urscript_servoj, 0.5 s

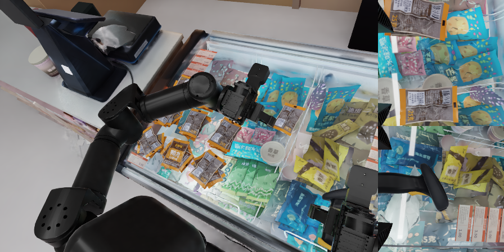R joints -102 -85 101 -140 -151 38 -69, 328 -250 78, 33 4 -94, 11 -99 0, 94. L joints -81 29 -77 -86 145 41 80, 536 57 53, 34 -4 -94, -11 -99 0, 94. Camera 145 -164 820, 30 47 -83, 48 -82 -30
servoj([-1.7787, -1.4762, 1.7639, -2.4383, -2.6422, 0.6585, -1.2111]) # right
rq_move(0) # right
servoj([-1.4107, 0.5016, -1.3453, -1.4955, 2.5376, 0.7076, 1.4035]) # left
rq_move(0) # left

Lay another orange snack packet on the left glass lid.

servoj([-1.8519, -1.5141, 1.7031, -2.4007, -2.7687, 0.7561, -1.2681]) # right
servoj([-1.3675, 0.8892, -1.3825, -1.9334, 2.5451, 0.6630, 1.3522]) # left
